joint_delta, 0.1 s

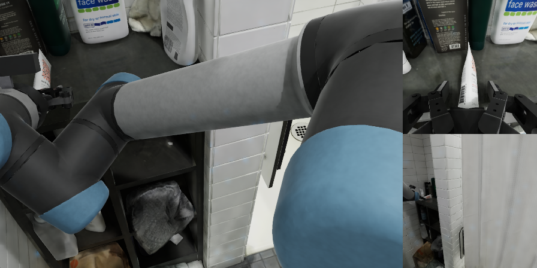R joints -143 -40 75 -164 -133 40, 692 472 309, 77 -28 -57, -33 -94 1, 61. Camera 117 465 824, 56 -30 -78, -47 -88 0

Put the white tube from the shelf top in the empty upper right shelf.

R497505495498500504459
